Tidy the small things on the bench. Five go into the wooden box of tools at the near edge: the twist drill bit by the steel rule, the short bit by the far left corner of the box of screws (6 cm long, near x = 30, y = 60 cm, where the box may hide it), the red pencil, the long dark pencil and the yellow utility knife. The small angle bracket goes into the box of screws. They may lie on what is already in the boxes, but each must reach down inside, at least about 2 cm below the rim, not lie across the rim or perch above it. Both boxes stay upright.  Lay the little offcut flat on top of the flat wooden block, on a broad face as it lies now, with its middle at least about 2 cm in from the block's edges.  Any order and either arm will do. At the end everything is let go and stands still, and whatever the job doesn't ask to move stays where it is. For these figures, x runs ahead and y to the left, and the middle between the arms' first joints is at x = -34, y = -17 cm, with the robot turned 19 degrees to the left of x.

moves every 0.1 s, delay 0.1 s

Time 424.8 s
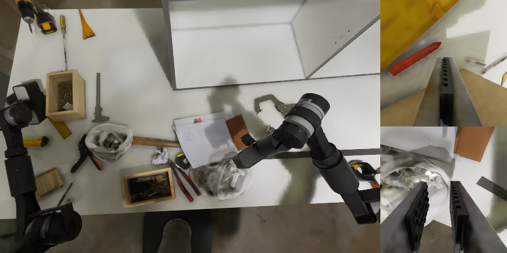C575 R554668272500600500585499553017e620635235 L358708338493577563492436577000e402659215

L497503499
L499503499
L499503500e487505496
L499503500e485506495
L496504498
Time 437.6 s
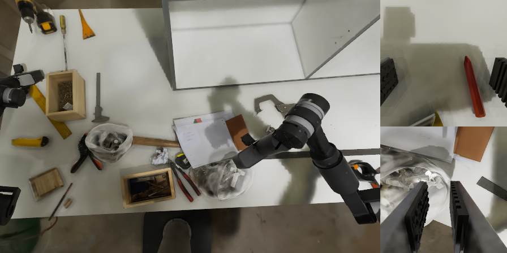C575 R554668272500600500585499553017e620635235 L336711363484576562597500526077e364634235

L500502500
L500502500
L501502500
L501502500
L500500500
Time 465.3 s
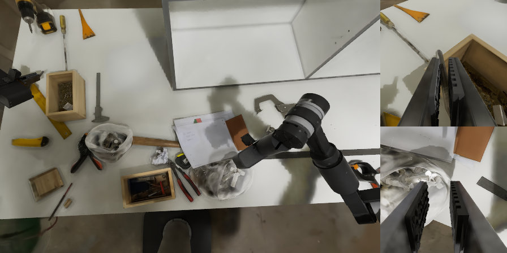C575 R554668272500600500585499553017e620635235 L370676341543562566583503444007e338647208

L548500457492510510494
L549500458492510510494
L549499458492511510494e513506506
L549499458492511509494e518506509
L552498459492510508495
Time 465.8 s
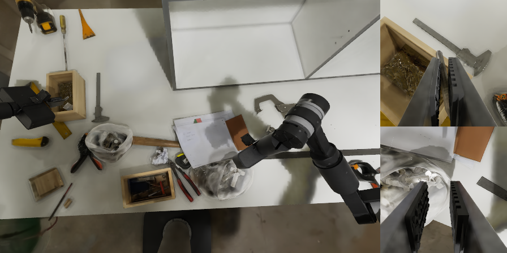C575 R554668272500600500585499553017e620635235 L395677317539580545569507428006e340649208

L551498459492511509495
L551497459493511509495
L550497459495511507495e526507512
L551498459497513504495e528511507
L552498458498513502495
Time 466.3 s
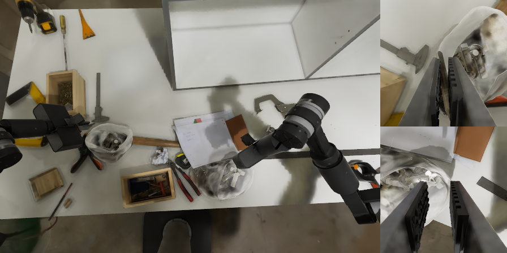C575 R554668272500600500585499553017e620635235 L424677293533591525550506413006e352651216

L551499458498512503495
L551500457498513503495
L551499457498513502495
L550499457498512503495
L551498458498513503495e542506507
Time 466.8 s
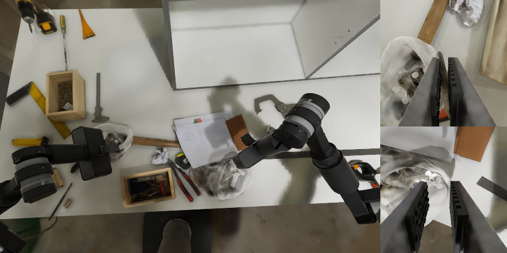C575 R554668272500600500585499553017e620635235 L448677272532594514531504405006e365654219

L550499458498514503495e551512500
L552501457497513502495
L545511462497512502495
L536519469498511503495e541517483
L525526478499507502495e534523473
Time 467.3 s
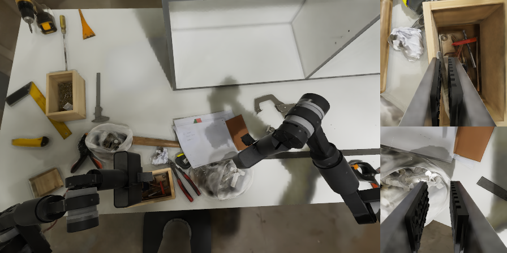C575 R554668272500600500585499553017e620635235 L473682251527596503505501400006e387659219

L521528482
L510532489
L505534493e508519471
L501527496e511518471
L503519496
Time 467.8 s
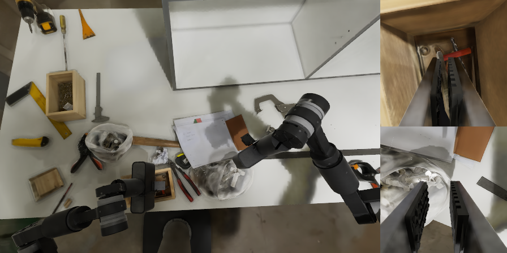C575 R554668272500600500585499553017e620635235 L479697246527596501503500400006e395668208

L501510498499500500514
L499503500500500500514e503503495
L499500501500500500505e504502495
hold
hold
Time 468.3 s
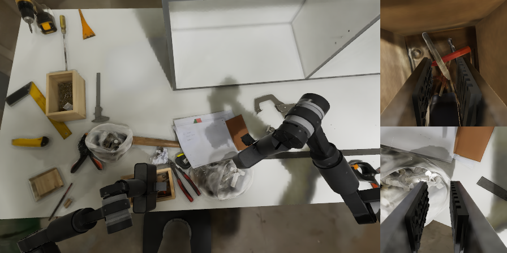C575 R554668272500600500585499553017e620635235 L480699246528596501503500400019e396670204

hold
hold
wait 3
L500491499497498502500
L499482499494496504500
L493470501489492507500
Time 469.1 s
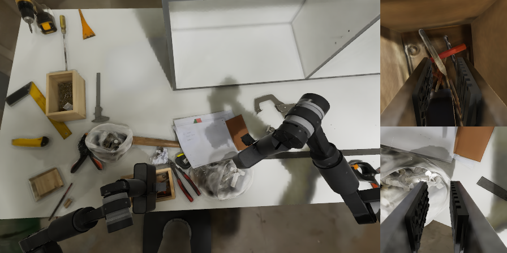C575 R554668272500600500585499553017e620635235 L479698245525597497505496400019e399669205

L484463501485488510500e533481520
L471469503487487511500
L459480501490486511500
L447491500491486511500
L441497500491486511500e473500506
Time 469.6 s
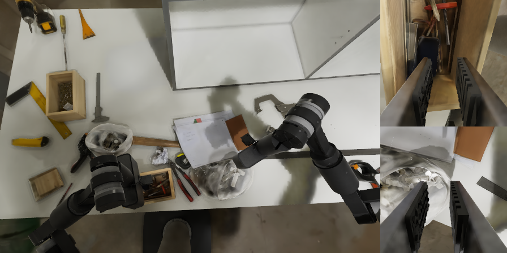C575 R554668272500600500585499553017e620635235 L463684244508597477531476408019e407663211

L438500499491486512500e468501505
L435500499491487512500
L437500491493486512500
L438501486495486512500
L441510482496487512505e462510483
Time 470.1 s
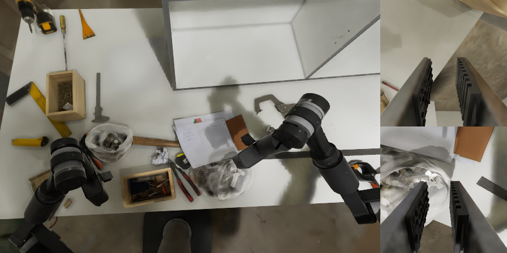C575 R554668272500600500585499553017e620635235 L426683240494592462561473426019e391666209

L442517480498486512505e456511479
L440523480499487512500
L443528479499487512500
L446528479499488512500
L447526480499488511500
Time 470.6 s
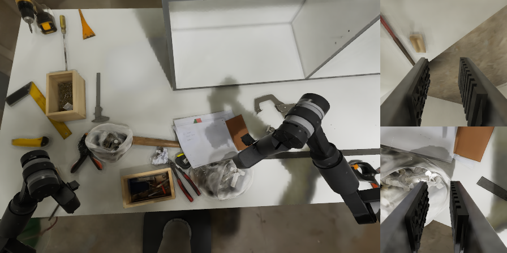C575 R554668272500600500585499553017e620635235 L397695229484589457582487444024e372671196

L457523484500490509500
L467522487500492508500
L481520492502494505500e479499484
L492519496504495502500e485500486
L496510497502498501500
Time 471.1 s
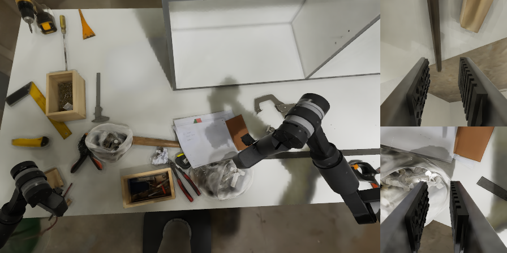C575 R554668272500600500585499553017e620635235 L383707224481588457590498457024e359672186

L498502498
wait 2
L499501500
L499502500
L499502500
L499502500
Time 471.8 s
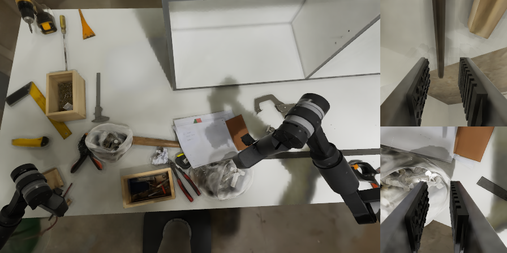C575 R554668272500600500585499553017e620635235 L383708223481589457590499457024e357672184

L498502500
L498502500
L499502500
L499502500500501501500
L499503500
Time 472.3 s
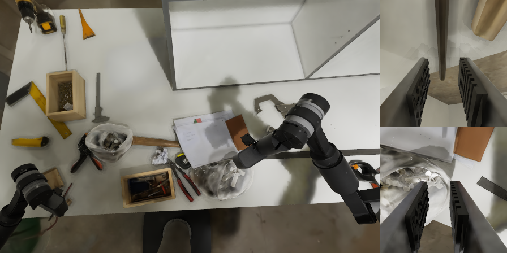C575 R554668272500600500585499553017e620635235 L382709224481588457590499457024e357672184

L499503500
L499502499
L499502499e504503496
L499503500e504503496
L501503500
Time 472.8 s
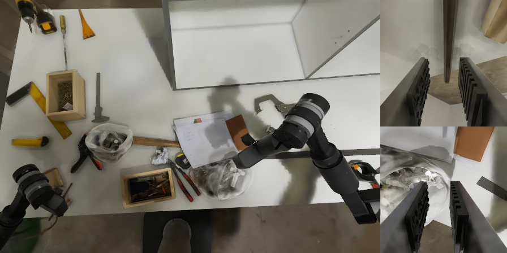C575 R554668272500600500585499553017e620635235 L381710224479588458590500456024e357672183

L500502500
L500502500
L500502500
L500502499
L500502500
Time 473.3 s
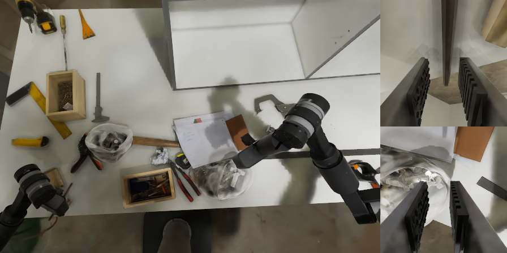C575 R554668272500600500585499553017e620635235 L381711224480588458590500456024e357672183

L500502500
L500502500
L500502500e506503496
L500503499e506504495
L501503499
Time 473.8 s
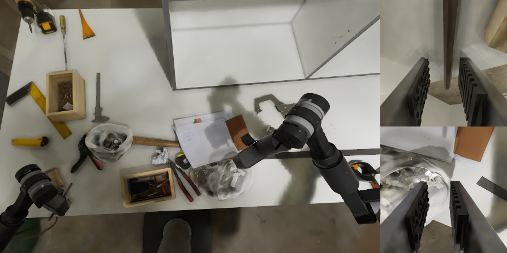C575 R554668272500600500585499553017e620635235 L381712224479588458590500456024e358673182

L500502500
L500502500
L500500500
hold
hold
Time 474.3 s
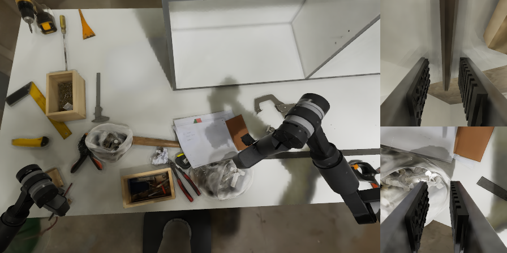C575 R554668272500600500585499553017e620635235 L381712223479588458590500456024e359673182

hold
L500501500500500500476
L500501500500500500476
L500500500500500500491
L500500500500500500495
L500498500500500500495
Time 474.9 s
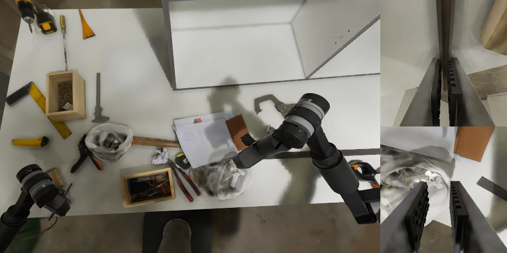C575 R554668272500600500585499553017e620635235 L381712223480588457590499456006e359673182

L500499500500500500495
L500485500
L500470500
L501481502
L502496502
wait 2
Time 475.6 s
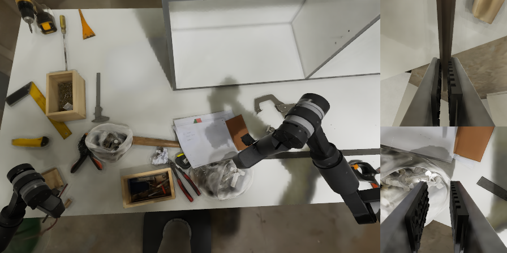C575 R554668272500600500585499553017e620635235 L381704223480588457590500456006e363674185

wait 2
L510493502499502499495
L521486504499504499495
L537477508498507498495
L549471510497510497495e541496532
L553468512497511496495e544492534
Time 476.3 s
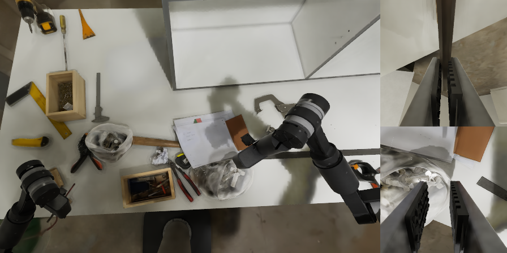C575 R554668272500600500585499553017e620635235 L395695225477587456585496448005e375673192

L553467512497511496495
L556478513499511496495
L559489513501511495495
L561492512506511494495
L564493512509512493495e523485522
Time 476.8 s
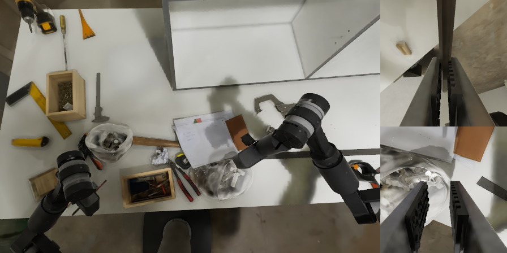C575 R554668272500600500585500553017e620635235 L424686232475589462572490431005e396668206

L565493512510513493495e520483524
L562492514512513494495
L559492512511512494495
L554493511509511494495
L538494508507507496495
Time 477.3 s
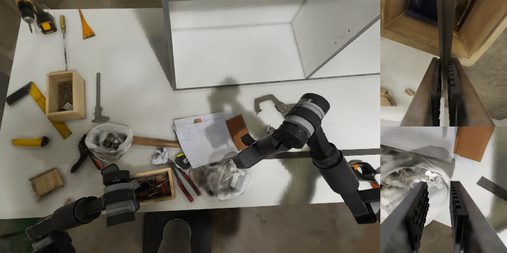C575 R554668272500600500585500553017e620635235 L457683239481597485554497416005e407661215

L524496505505504498495
L512498502502503499495
L503499500
hold
hold
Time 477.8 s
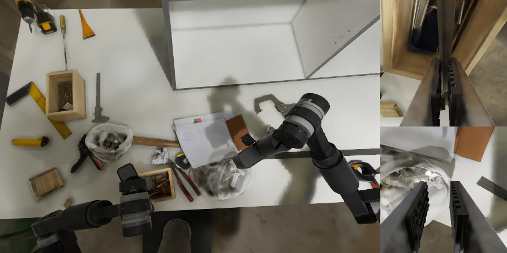C575 R554668272500600500585500553017e620635235 L463682241483598490550500413005e412658217

L501508501
L502516501
L500519500
L499519499
L498519499e498509489
L499518499e499510487
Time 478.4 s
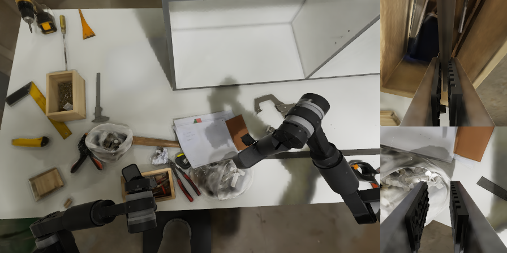C575 R554668272500600500585500553017e620635235 L464690241482598491549501413005e410660215

L500519498
L500519499
L499518499
L499516499e500508488
L499509499500500500514e503507489
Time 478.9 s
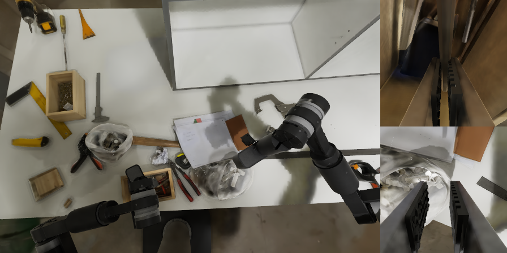C575 R554668272500600500585500553017e620635235 L464699241482598490550500413005e408663212

L499504498499499500513
hold
hold
hold
hold
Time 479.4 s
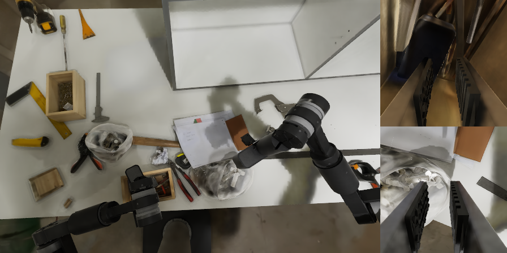C575 R554668272500600500585500553017e620635235 L463701241482598490550500413019e409665210

hold
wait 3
L499486500499498500500
L499473499498497501500
L489462501498494502500
L477455501497491503500
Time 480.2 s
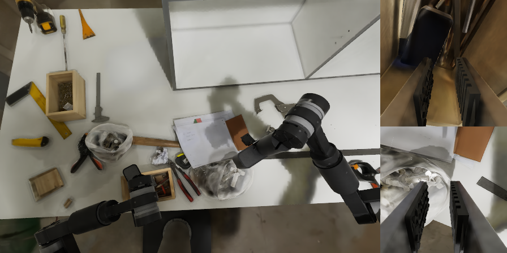C575 R554668272500600500585500553017e620635235 L461693240481597486553499415019e411664210

L463469502496491502500
L451484502497492502500
L440494501497491504507
L436500500496491504507
L438503493497492503505e452509495
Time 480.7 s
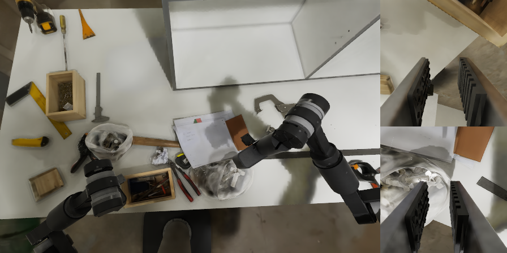C575 R554668272500600500585500553017e620635235 L437681240478595477566497425024e404664211

L441505486497492504500e452509490
L442516485497492505500
L447526484497492504500
L448531482497493505506
L450534481497493505506
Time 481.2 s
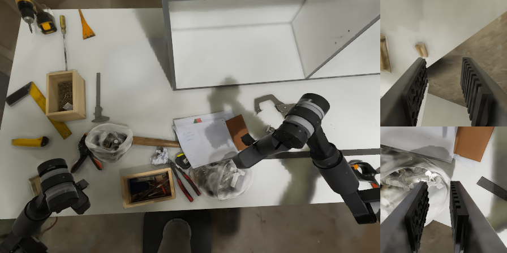C575 R554668272500600500585500553017e620635235 L407689233475592468576498435030e383670202

L461532482496493503500
L467527486497495503500e466503479
L480523492498497503500e475501487
L489520496
L496511498
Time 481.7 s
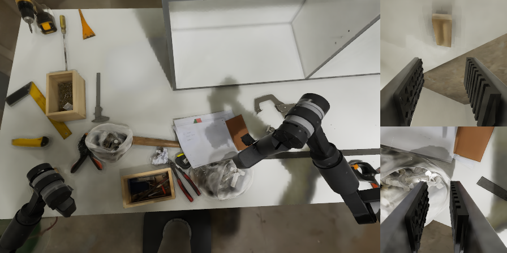C575 R554668272500600500585500553017e620635235 L391703227474589462582499443033e372675188

L499503499
hold
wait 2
L499506501500496500500
L499512502500492500500
L500513501500495500500
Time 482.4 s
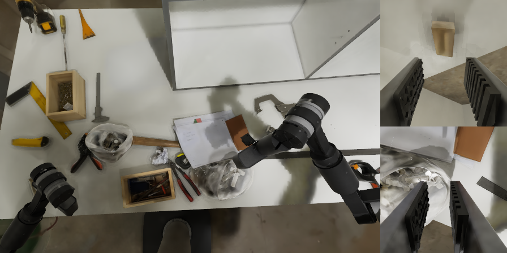C575 R554668272500600500585500553017e620635235 L390708227476589460585500447033e371675186

L500512500
L499507499500500500473
L499502499500500500473
L500500500500500500489
L500500500500500500493
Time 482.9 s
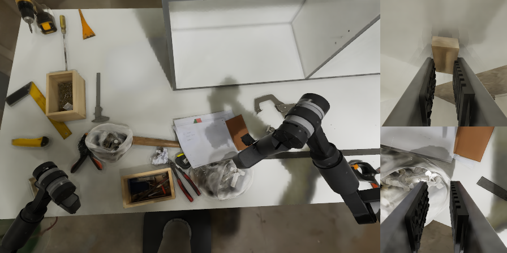C575 R554668272500600500585500553017e620635235 L391711227477589460586499449014e371676185

L500500500500500500493
L500500500500500500493
L500493500
L500487500
L501483501
L501481501
L501489501
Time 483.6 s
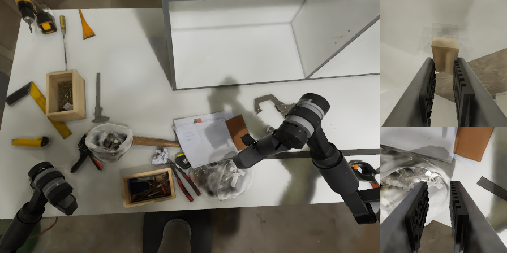C575 R554668272500600500585500553017e620635235 L390704227476588460585500448014e371675186

L501498501
hold
hold
L492499508
L484498516
L474497526
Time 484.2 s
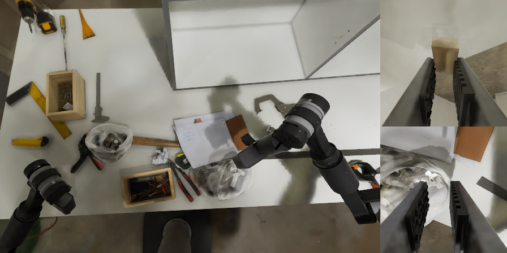C575 R554668272500600500585500553017e620635235 L388703230477589460585499448014e370674190

L466498533
L467499531
L471500526
L479502519
L485505513
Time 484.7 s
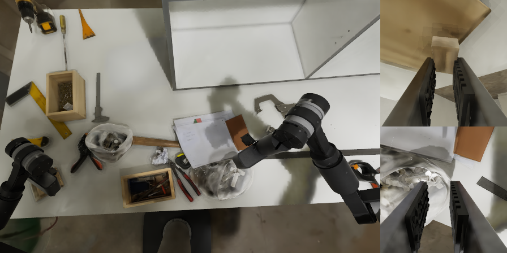C575 R554668272500600500585500553017e620635235 L373704244477589460585499448014e361668197

L489507510
L491507508
L495504504500500500514e502500500
L498500501500500500514e504502499
L500500500500500500505
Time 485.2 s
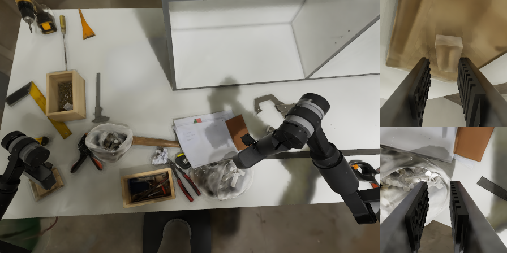C575 R554668272500600500585500553017e620635235 L369706247476589461586500448025e358666199

hold
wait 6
L500492501501504496500
L500483502502509492500
L493480513504515488506
L487480523506521485506
